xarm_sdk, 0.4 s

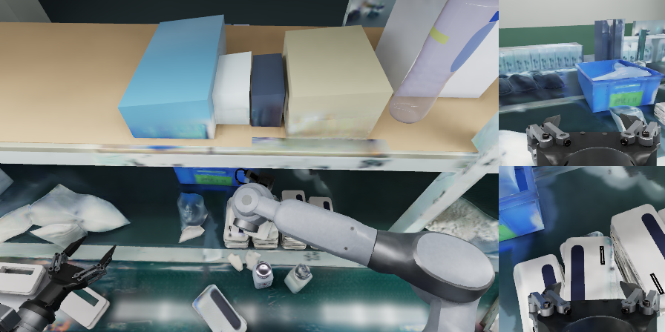R 565 -92 91, 36 -12 -92, -32 -95 0, 89. L 413 342 212, 93 -22 -29, -23 -97 0, 90. Camera 195 -60 869, 59 2 -81, 3 -100 0
right.set_servo_cartesian([565.1, -91.6, 91.1, 179.9, -22.4, -18.4])
right.set_gripper_position(839)
left.set_servo_cartesian([412.5, 342.1, 211.5, -179.6, -73.0, -13.6])
left.set_gripper_position(850)

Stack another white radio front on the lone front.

right.set_servo_cartesian([566.7, -93.7, 81.6, 179.7, -22.1, -18.7])
right.set_gripper_position(850)
